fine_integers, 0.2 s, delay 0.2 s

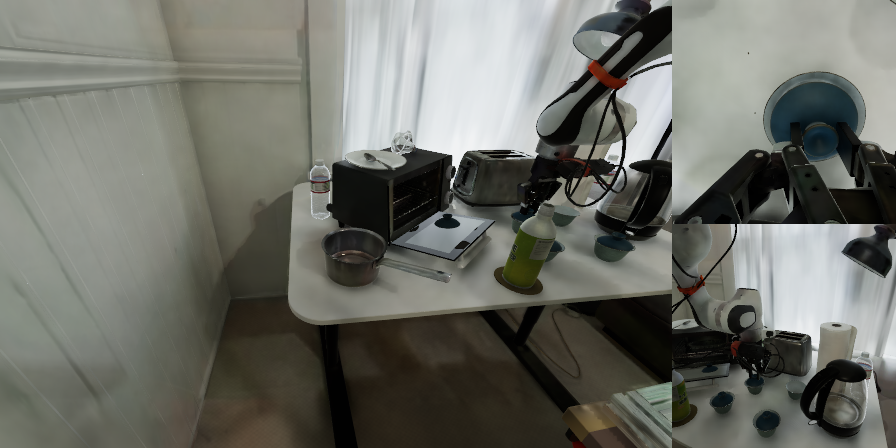R 555 -14 78, 5 0 -100, -9 100 -1, 27. Camera -75 690 433, 86 -16 -48, -17 -98 1
55468,-1365,7820,-1444,30851,-58,2747

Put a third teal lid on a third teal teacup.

55404,-1421,8132,-1452,30854,-66,6780
